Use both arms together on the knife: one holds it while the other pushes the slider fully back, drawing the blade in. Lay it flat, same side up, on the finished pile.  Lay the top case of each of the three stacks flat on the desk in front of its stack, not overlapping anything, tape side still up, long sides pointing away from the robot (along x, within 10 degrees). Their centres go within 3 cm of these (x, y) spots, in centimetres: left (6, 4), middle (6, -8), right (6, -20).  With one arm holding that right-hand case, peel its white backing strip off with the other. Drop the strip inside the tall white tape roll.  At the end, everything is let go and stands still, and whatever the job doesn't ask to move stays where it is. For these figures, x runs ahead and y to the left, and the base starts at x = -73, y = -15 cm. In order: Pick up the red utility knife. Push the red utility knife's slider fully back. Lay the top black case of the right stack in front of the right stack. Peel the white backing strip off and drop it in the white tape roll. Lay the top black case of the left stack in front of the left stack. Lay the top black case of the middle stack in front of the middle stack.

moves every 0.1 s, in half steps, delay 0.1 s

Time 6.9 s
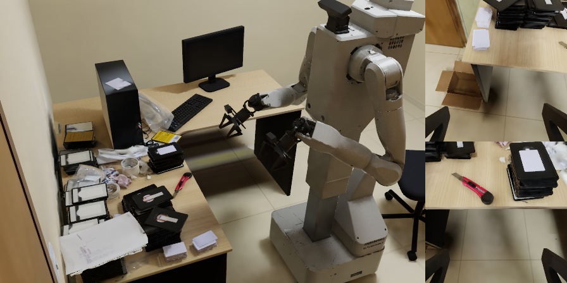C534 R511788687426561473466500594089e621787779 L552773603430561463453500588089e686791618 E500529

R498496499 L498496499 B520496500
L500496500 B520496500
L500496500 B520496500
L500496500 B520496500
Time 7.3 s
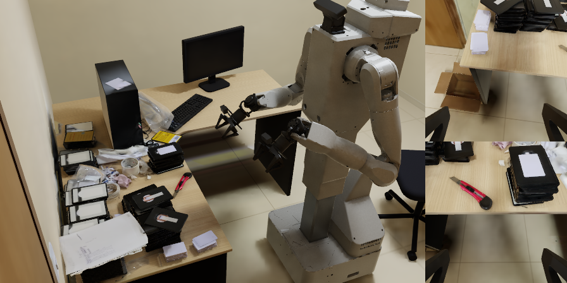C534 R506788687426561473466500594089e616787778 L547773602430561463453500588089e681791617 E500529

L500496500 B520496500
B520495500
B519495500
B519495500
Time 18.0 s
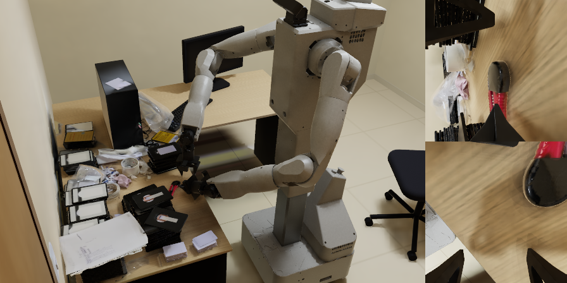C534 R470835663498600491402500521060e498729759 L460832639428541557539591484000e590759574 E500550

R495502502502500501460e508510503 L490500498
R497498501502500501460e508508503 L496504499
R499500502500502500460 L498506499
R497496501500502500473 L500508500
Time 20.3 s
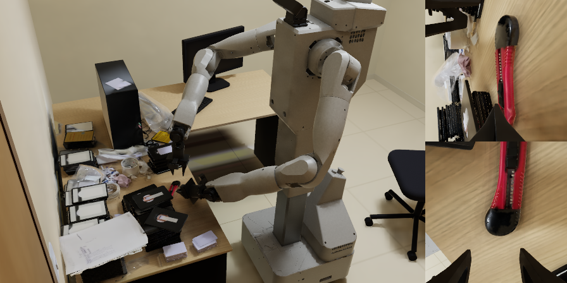C534 R459826652498599488401500516056e494725751 L458829627425541551540590486000e592757570 E500550

R487484483500496500515 L499494497
R485480482 L499494497
R485480484e499500491 L499494497
R490486488497498501500e504504495 L499494497
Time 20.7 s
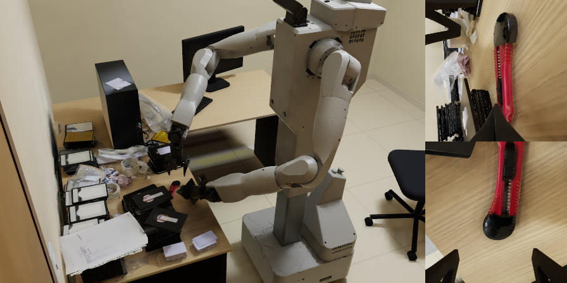C534 R456823650498599488401499514070e493725749 L458829627425541551540590487000e592756570 E500550

R495490490 L499494497
R500496494 L500496500
R498494493
R498494493
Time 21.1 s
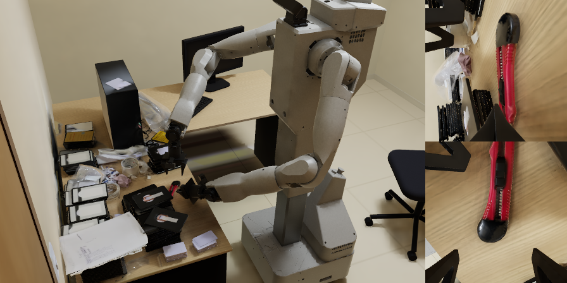C534 R455821648498599486401500514070e493725748 L458828627424541551540591487000e592756570 E500550

R501498496
hold
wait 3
R504528499504496499500 L489500494500498500500
R507556498509492499500 L483504489
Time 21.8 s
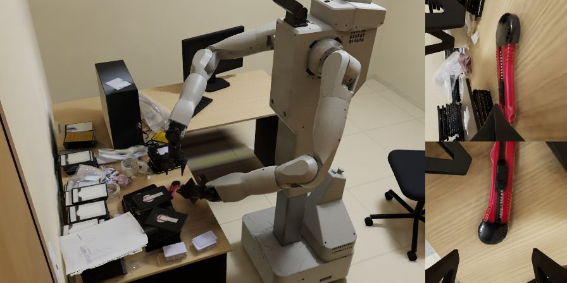C534 R454823648498599487401500513070e493725746 L458828627424541551540591487000e591757570 E500550

R508566495509492499500 L477506487
R512540490505496498500e516532474 L483500494499498502500
R507524492e519532490 L477500494
R507524498 L472506490502498501500
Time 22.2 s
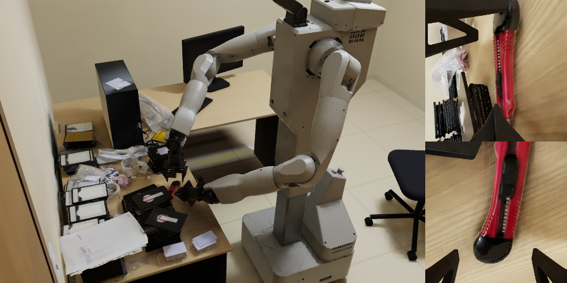C534 R455831645499600491400499509070e494729740 L455830624423541549540591488000e589757572 E500550

R505522510 L477504492
R504516506 L477500494500498500500
R503514503 L479500492
R501514503 L477502492
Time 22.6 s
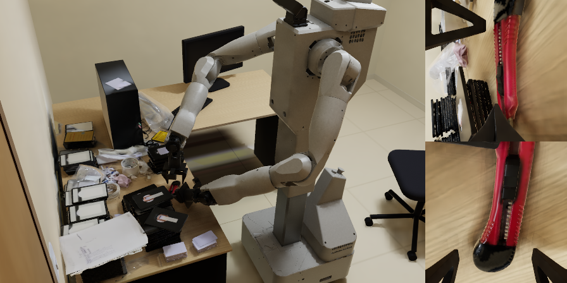C534 R455834647499600491400500510070e496732740 L451832622423542548541590488000e586757574 E500550

R504512501e513520500 L484498496
R505506498500498500460e514518503 L490500498
R510508502499500497460 L496504501
R509506505501500498460 L498506499
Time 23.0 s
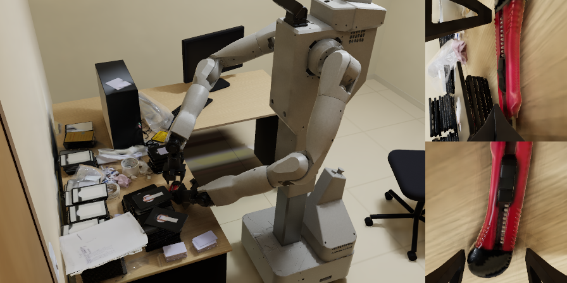C534 R455835647499600491400499509044e497734739 L448833621423542548541590488000e584757576 E500550

R503502503500502500460 L499506502
R504502501500500500460 L501506503
R506502502500500500460 L501508503
R504500501 L501508503
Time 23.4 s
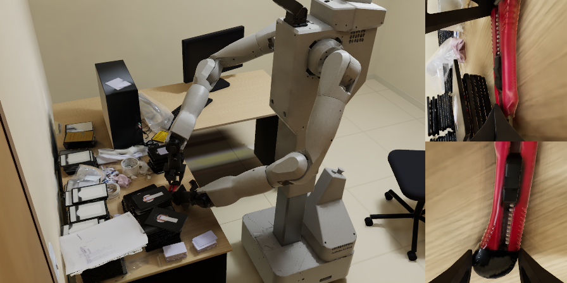C534 R455835647499600491400499509044e497734739 L448834621422541548541591489000e583758577 E500550

R503502503 L502508501
L501506503
hold
hold
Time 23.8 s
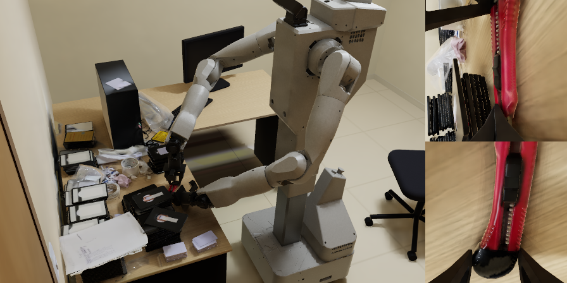C534 R455835647499600491400499510044e498734740 L447834621422540548540591489000e583758577 E500550

hold
hold
L504498508500498500500
L505494515500494500500
L507496526
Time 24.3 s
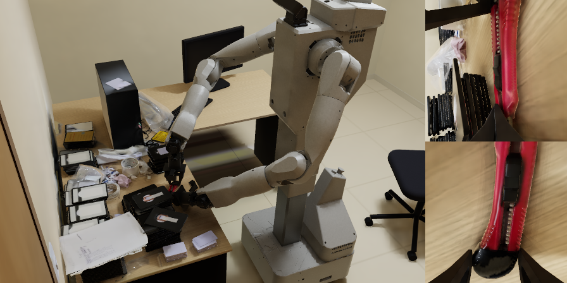C534 R455835647498600491400499509044e498734740 L447834621421541546540591489000e583758577 E500550

L511496540
L511500540
L509498544
L507494539
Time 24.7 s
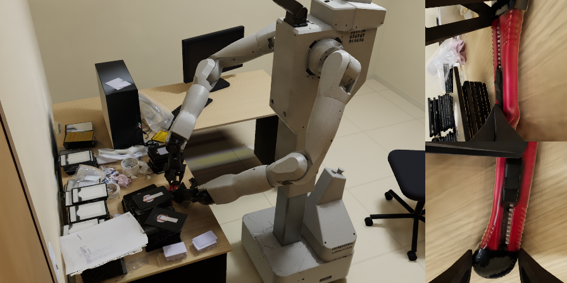C534 R455835647498600491400499510044e498734740 L448834624420541543541591489000e584759578 E500550

L507492545504504501500
L509494550504506501500
L510494555504506501500
L509494550504506499500
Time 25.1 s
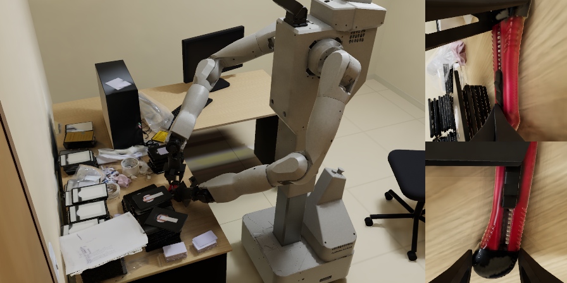C534 R454835647498600491400499510044e498734740 L448834627419541543540591489000e585760579 E500550

L508494548504506499500
L509492546504506501500
L509492546504504501500
L510494548504504501500
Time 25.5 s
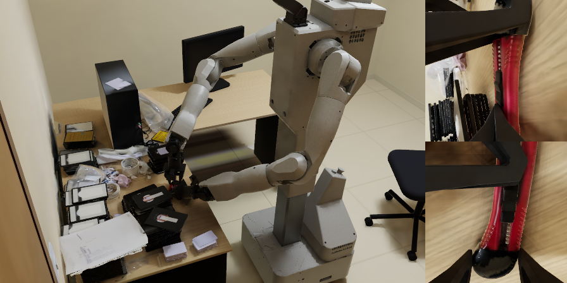C534 R454835647498600491400499510044e498734740 L448834630420542542541591489000e585760579 E500550

L509494550506506500500
L509494544506506500500
L508494537504506501500
L508494531504506501500
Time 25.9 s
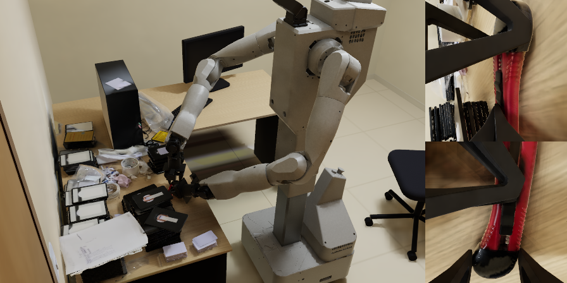C534 R454835647498600491400499510044e498734740 L448834632420541543541591489000e585761580 E500550

R503500497 L508494531504506501500
L508494531504506501500
L508494531504504501500
R503498497 L506494525
R503498497 L505494517
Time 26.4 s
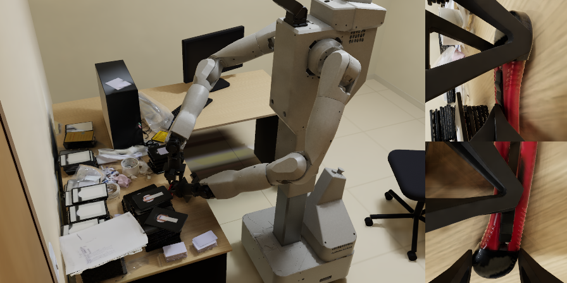C534 R454835647498600491400499510044e498734740 L449833636420540546540591490000e585761581 E500550

R503498497
L494500476
L494500475
L496500482
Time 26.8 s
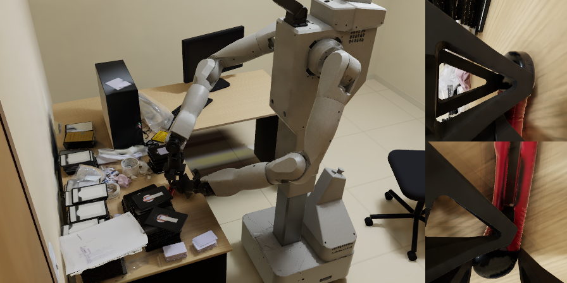C534 R454835647498600491400499510044e498734740 L450833640421539548539591490000e584762582 E500550

L498498489
L499500491
L500500494
L500500494
L499500496
L499500496
L501494496
L503488499
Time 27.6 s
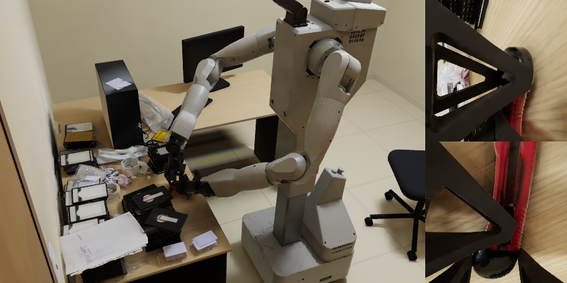C534 R454835647498600491400499509044e498734740 L450833639421539547539591490000e585761581 E500550

L504482499
L504478506
L508478479
L512476455
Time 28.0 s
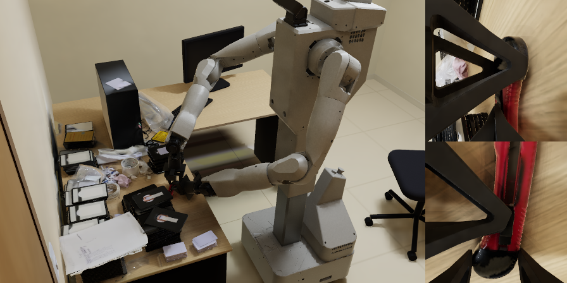C534 R454835647498600491400499509044e498734740 L452832637421541545541591489000e587760578 E500550

L509480457
L522482457
L534476470
R499488502 L542468473504504501500
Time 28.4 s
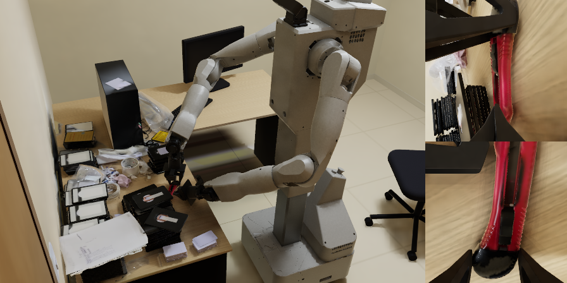C534 R454835647498600491400499509044e498734740 L455830625421541544541591488000e591758571 E500550

R499478502 L544472472
R497470501 L533478469
R492460497 L518478475
R480434508492508504490 L505476487
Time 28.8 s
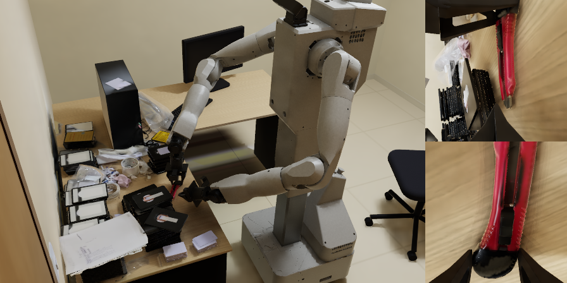C534 R458835648500600493400500508044e497732743 L462827616421542544541590488000e597755565 E500550

R474412514487516506490 L500474500506504502500
R464398523486520510490 L501478503504504501500
R458418516490512509490 L501482504
R463422519491512507490 L499482504503500503500
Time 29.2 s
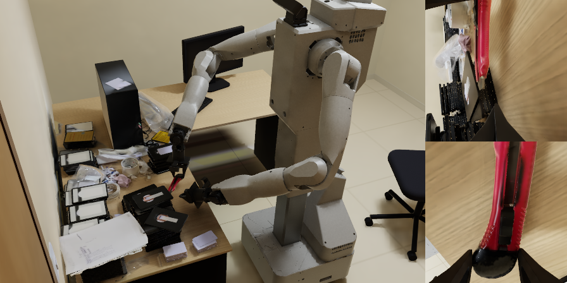C534 R457823652497599486402499518044e494726752 L462825615421542545542590489000e599753563 E500550

R475418516489516507490 L499484504503498503500
R486408516485516507490 L496482505503496503500
R471414538488516509490 L494482511502492505514
R463426559492518505490 L493482512502488507507
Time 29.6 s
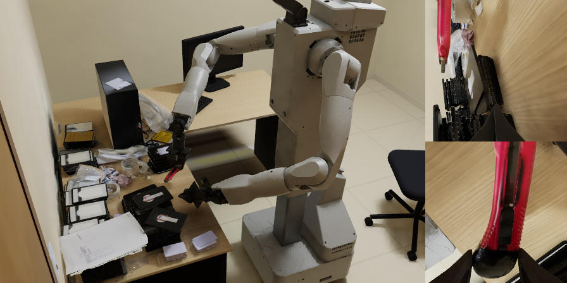C534 R457812656492598480404498527044e494720762 L461823612418541541540591490001e600753563 E500550

R467442554495516502490 L497488520502490505506
R468460559499512504490 L497492525502488505500
R469470561501510503490 L492490527502484507500
R472474564502510501490 L490488533502484507500
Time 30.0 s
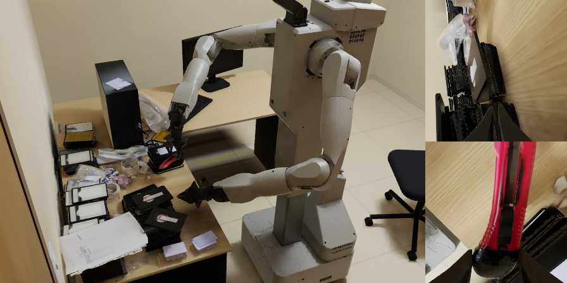C534 R454809669492598481407499536044e496716773 L460823611413539529538592493005e601755564 E500550

R468476569503510499490 L491490542502484507509
R464474576504510501490 L488490538501482509509e503530539
R464472574504510501490 L488490538501480509506e501532543
R470472542499508502490 L495494537502490505500
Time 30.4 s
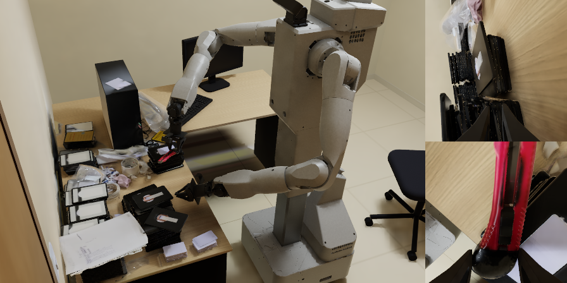C534 R452810684493599486409499541044e498712780 L457822612407535514535594497013e601759569 E500550

R472472537499508502490 L494494538502492505505
R474476542500506500490 L491490531502488507505
R474474542500506500490 L492492529502486507500
R472476541501506503490 L494496534502492505500
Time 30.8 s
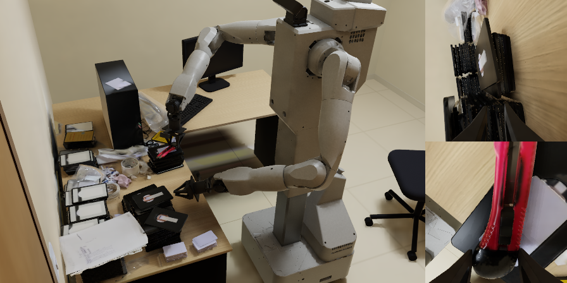C534 R452810692496599487411502545044e500709786 L457822616406533506533594500017e601763574 E500550

R471476532501506504490 L493490531502494507500
R476474513 L489488526499486508506
R479474499 L486490527499480508506
R480474491 L487496536502482507500
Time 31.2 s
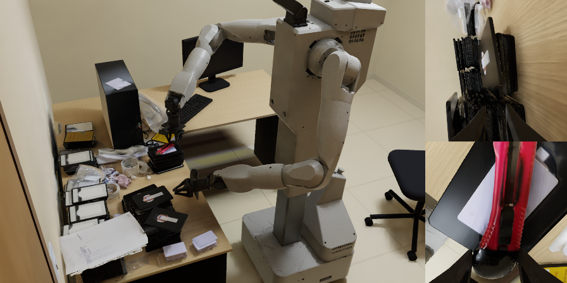C534 R450810698495599489412501547044e501708789 L455822617405530494530596501022e600766579 E500550

R482474491 L492494540502492505500
R482474491 L493492531502492505506
R486480493 L490490522499486508506
R489486494 L489492519499482508500
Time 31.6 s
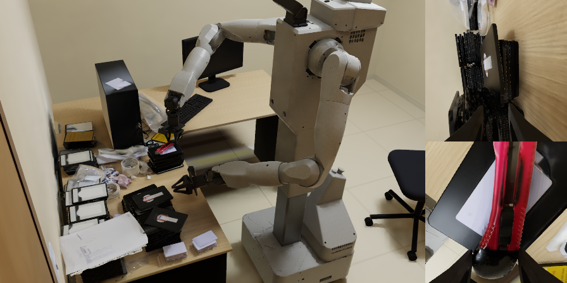C534 R449808698494599488412500547044e501707789 L453821619405526484526596503027e598770587 E500550

R495492496 L490496533502486507500
L491492535502496505500
L497492526
L496490511
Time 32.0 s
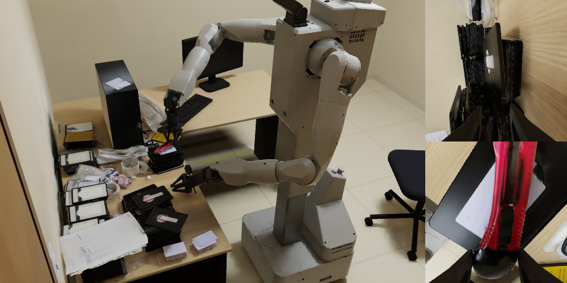C534 R448808697494599488412500547044e501707789 L452822624405524478524597505027e597772592 E500550

L499492504
L495490507
L496488511
L497490509
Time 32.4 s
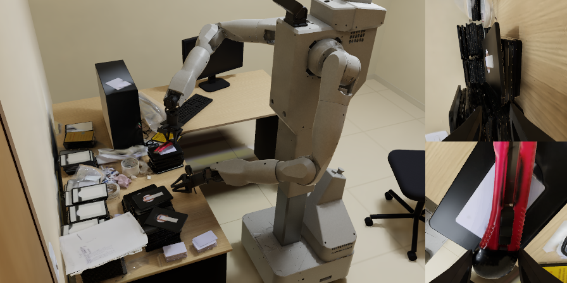C534 R448807697494599488412500547044e500707788 L452822623405524478523597505027e596772593 E500550

L498494506
L499494504
L499496502
L499496502
L499496502
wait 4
R500506500503500499490 L486512497501498498500
R500512500 L474526497503496499500
R497514497505500498490 L472524496
R499518496505500498490 L474510501
R496516494505500498490 L474498497
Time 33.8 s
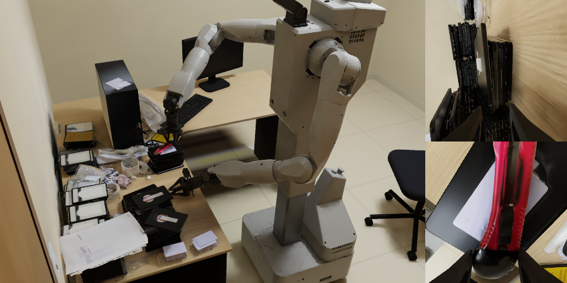C534 R448811697495599491412500547044e499707786 L449827624406525478524597506027e593773597 E500550

R496516492505500498490 L474498490
R496508494503500499517 L476504489
R499504497502500501517 L477504494
R503502503500500500516 L475504497
